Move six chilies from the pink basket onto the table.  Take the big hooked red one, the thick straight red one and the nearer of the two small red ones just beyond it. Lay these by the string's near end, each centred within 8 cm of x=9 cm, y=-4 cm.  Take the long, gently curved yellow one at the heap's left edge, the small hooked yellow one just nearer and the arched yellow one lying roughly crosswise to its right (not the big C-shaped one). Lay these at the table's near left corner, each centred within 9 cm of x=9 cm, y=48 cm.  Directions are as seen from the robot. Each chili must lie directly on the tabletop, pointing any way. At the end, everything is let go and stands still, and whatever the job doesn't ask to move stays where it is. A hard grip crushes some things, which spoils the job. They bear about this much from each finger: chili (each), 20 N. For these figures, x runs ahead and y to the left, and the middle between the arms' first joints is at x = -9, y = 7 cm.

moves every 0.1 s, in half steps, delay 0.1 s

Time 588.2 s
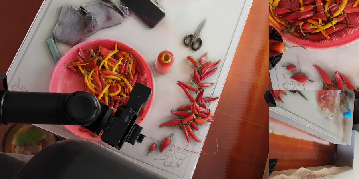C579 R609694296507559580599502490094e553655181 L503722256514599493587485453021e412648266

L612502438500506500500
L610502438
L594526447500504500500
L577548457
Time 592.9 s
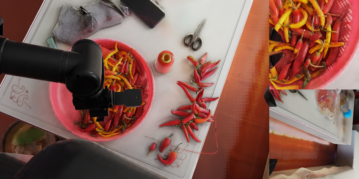C579 R609694296507559580599502490094e553655181 L476732279500600500507500400018e413630291

L506510499e510494508
L503512504502498500500
L504510501
L504512497
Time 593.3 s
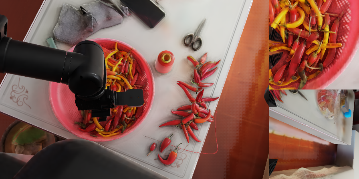C579 R609694296507559580599502490094e553655181 L477734279500600500508500400018e415630292

L502514498
L500514498
L499512496
L501512496
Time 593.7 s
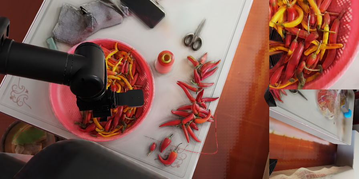C579 R609694296507559580599502490094e553655181 L477737280500600501509501400018e416630291

L501512494
L498512492
L499508494498500500495
L499504496498500500495
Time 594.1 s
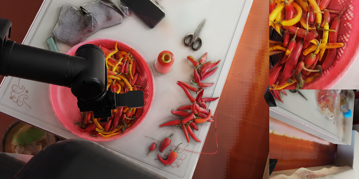C579 R609694296507559580599502490094e553655181 L477739279500600500509500400018e416631291

L500500498500500500492
L502500498500500500493
L502500498500500500494
hold
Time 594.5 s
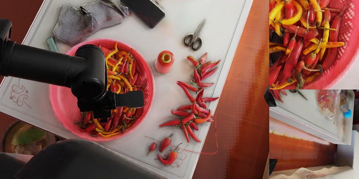C579 R609694296507559580599502490094e553655181 L477739279500600500509500400010e417631291

hold
hold
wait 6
L500490500
L500480498
